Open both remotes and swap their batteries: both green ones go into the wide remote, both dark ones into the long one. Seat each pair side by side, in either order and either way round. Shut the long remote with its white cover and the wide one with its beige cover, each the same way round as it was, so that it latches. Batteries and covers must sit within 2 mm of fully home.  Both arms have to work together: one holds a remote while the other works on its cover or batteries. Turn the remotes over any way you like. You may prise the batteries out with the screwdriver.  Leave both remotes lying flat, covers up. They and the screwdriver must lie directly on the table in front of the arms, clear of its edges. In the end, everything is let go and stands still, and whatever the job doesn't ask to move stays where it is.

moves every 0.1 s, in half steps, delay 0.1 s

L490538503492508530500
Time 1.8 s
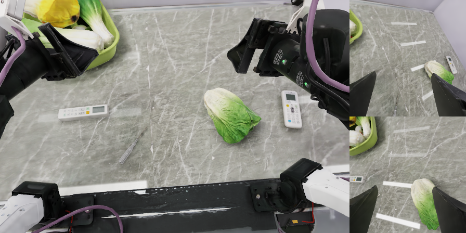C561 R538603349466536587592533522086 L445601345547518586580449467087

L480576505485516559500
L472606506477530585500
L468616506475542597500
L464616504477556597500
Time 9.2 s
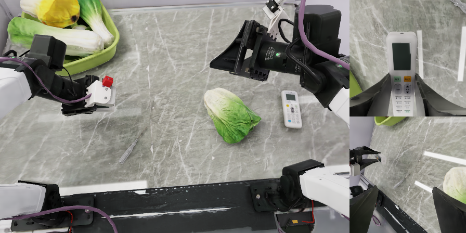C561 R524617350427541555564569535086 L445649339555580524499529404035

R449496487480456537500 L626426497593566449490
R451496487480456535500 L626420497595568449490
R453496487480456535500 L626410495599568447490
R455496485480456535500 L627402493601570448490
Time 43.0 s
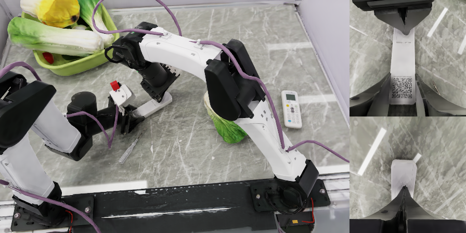C561 R492670357533593519564493423000 L471671347578529555559495419035

R577568518498502466500
R585574521496502462500
R591580521496502460500
R599588522496502456500
R605594522495502452500
R603592522497502454500
R601590522497502454500
R601592522497502454500
R601590522497502454500
R593584521496502458500
R583576519496502464500
R575570518496502470500
R567564518495500474500
R557556515495500480500
R549550515495500484500
R551552513493502482500
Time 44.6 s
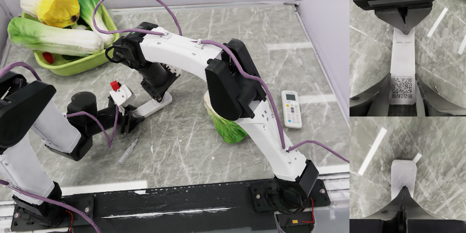C561 R492670357532593519564493424000 L471671347578529555559495419035

R551554513495502482500
R551554513495502482500
R551552513495502480500
R551552513495502480500
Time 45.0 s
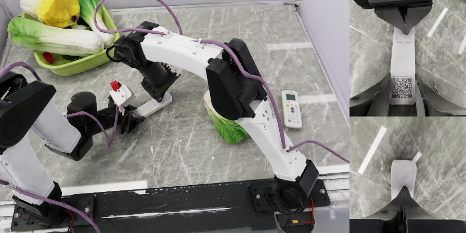C561 R492670357532593518564493424000 L471671347578529555559495419035

R551552513495502480500
R551552513495502480500
R551552513495502480500
R557562513495502476500
R567574514496502470500
R577588514496502466500
R585602513496502460500
R587606513496502460500
R587606515496502462500
R589610515496502462500
R589614515494502460500
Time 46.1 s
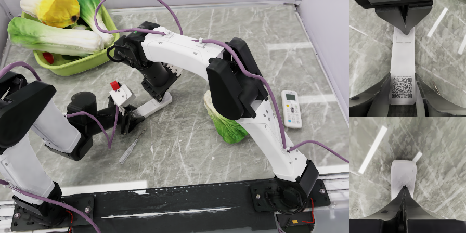C561 R492670357531593519564494424000 L471671347578529555559495419035

R591616517494502460500
R593618517494502460500
R595622517494502460500
R595624517494502460500
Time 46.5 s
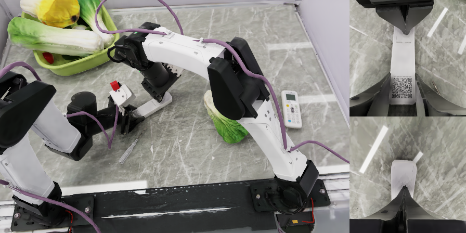C561 R492670357530593519564495424000 L471671347578529555559495419035

R595626517492502458500
R597628517492502458500
R599630518492502458500
R599632518492502458500
R599634518492502458500
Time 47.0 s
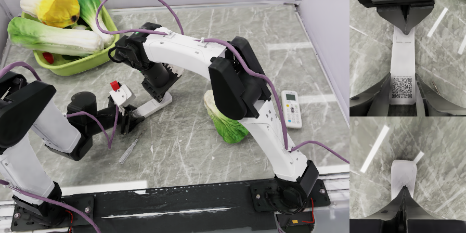C561 R492670357529593520564496424000 L471671347578529555559495419035

R601634518492502458500
R601634518492504458500
R603636518492504456500
R500500500500500500500
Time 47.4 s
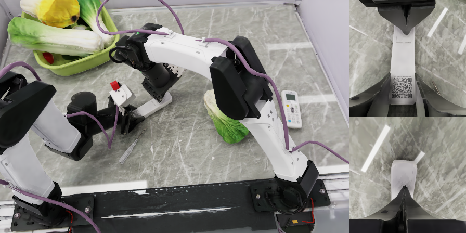C561 R492671357529594520565497424000 L471671347578529555559495419035

R500500500
R506510498
R508514500
R508514500
R508500500500500498500
R506488500502500500500
R506476500504500502500
R506464500504500504500
R506466502483462509500
R504468504465422514500
R500468508453386521500
R491470512448364531500
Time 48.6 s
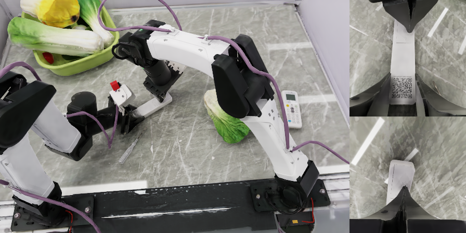C561 R493669358524596516576492435000 L471671347578529555559495419035

R486484503454348537500
R484502493460340540500
R487508487469336544540
R478502497481336557540
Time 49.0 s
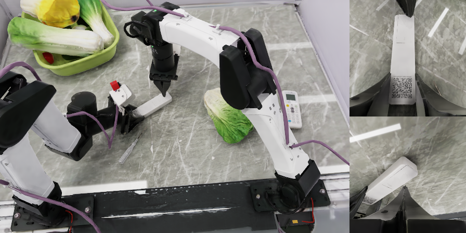C561 R492668363504600501600497493003 L471671347578529556559496419035

R474504505489372551540
R475510511496408542537
R477522509499446526533
R480528507499468518521
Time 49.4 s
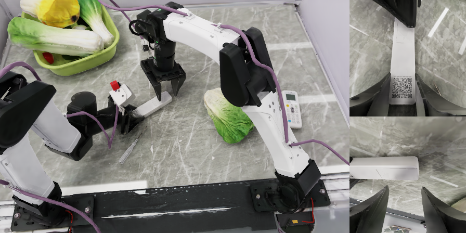C561 R490670363489599488588516546063 L471671347578529556559495420035

R479524509499482512500
R481520509499488510500
R481518509499492510500
R481516509501494510500
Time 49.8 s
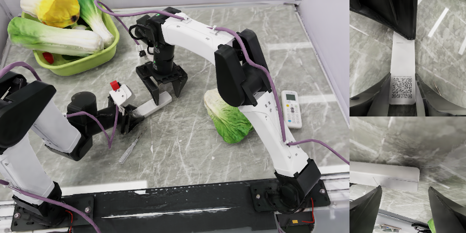C561 R489675363488598485583518552074 L471671347578529556559495420035

R481508509501494510500
R484508507502494508500
R484508507502494508500
R484508507502496508500
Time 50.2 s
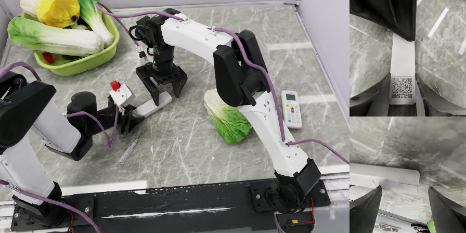C561 R489675363488598484583519553074 L471671347578529556559495420035

R484508507502496508500
R484508507502496508500
R486508505502496508500
R488506507504498506500
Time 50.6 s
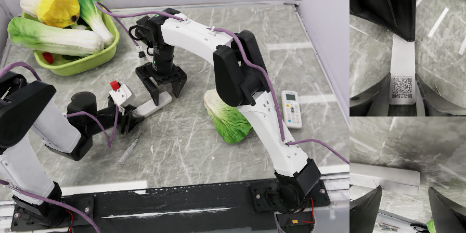C561 R489676363487598483582520554074 L471671347578529556559495420035

R490506507504498504500
R494506508
R496506506
R498506506
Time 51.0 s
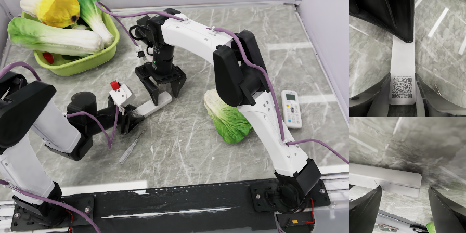C561 R488676363485597483581522554074 L471671347578529556559495420035

R498504506
R500504504
R500504502
R500504502
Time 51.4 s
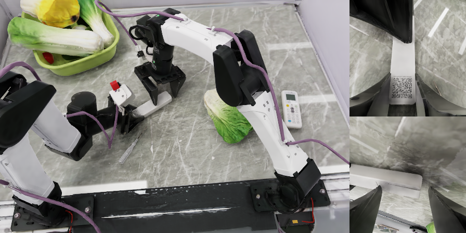C561 R487676364484597483581523555074 L471671348578529556559495420035

R502504502
R502504502
R509520513506500494500
R519538521509500488500
R526552530513500483500
R532564536515500479500
R534570538517498477500
R536568540517498477500
R540568542517498475500
R544568545517498475500
R547568549520498473500
R551568551520498473500
R557568553520498471500
R561568556520498471500
R565568558522498469500
R569568562522498469500
R573570564522498467500
R573568564522498467500
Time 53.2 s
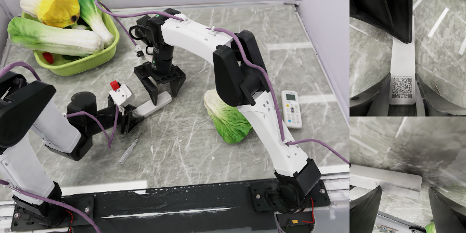C561 R487676364484597484580523555075 L471671348578529556559495420035

R573568562522500467500
R573568562522500467500
R573568562522500467500
R573568562522500467500
R573568562522500467500
R573568562522500467500
R573568562522500467500
R569560550520500469500
R568550536520500469500
R567542524518500469500
R565534512516498469500
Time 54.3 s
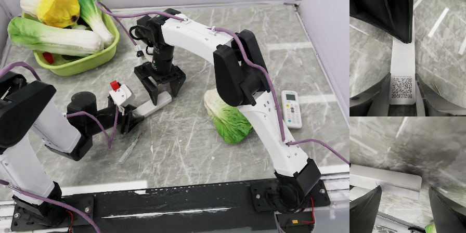C561 R487676364483597485580523556075 L471671348578529556559495420035

R566526500512498467500
R565518488510498467500
R567518490508498464500
R570518494506500464500
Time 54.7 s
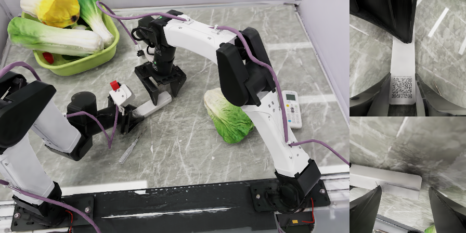C561 R487676364481597488580522556075 L471671347578529555559495419035

R572520498504500464500
R574520498504500464500
R574520498504498464500
R574520498504498464500
